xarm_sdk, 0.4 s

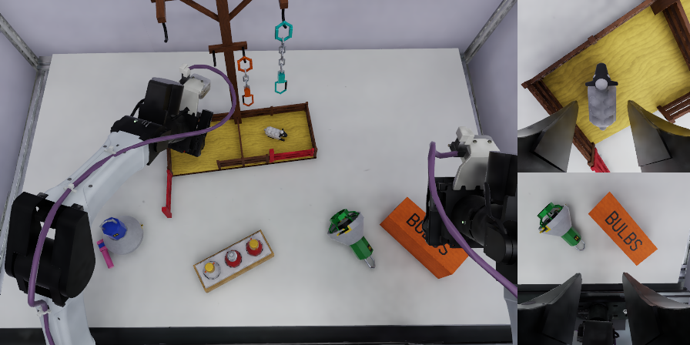R 235 -322 249, 49 1 -87, 1 -100 0, 47. L 489 138 58, 53 -25 -81, -40 -91 1, 58. Camera 68 -35 899, 37 2 -93, 0 -100 -2
right.set_servo_cartesian([235.4, -321.6, 248.8, -179.8, -29.5, 0.2])
right.set_gripper_position(466)
left.set_servo_cartesian([489.0, 138.1, 57.9, 179.2, -36.0, -23.4])
left.set_gripper_position(566)

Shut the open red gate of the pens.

right.set_servo_cartesian([235.4, -321.7, 248.9, -179.8, -29.6, 0.3])
right.set_gripper_position(473)
left.set_servo_cartesian([441.8, 163.8, 150.4, 181.3, -31.9, -32.4])
left.set_gripper_position(145)
